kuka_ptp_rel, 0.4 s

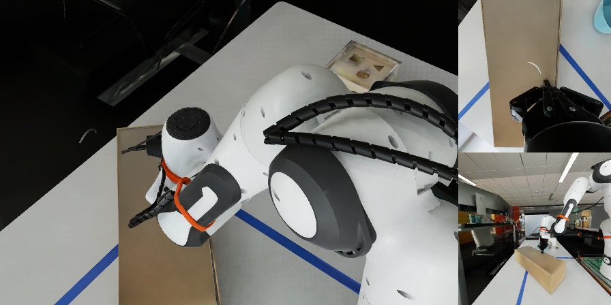R joints -21 6 2 -145 -12 161 -142, 471 -165 138, 13 -12 -98, -72 -69 -1, 1. Camera 3 344 1132, 39 -53 -76, -80 -59 0

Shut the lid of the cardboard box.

PTP_REL {A1 -0.12, A2 -9.95, A3 0.34, A4 0.80, A5 4.25, A6 -10.63, A7 -4.42}
GRIP(40.6)
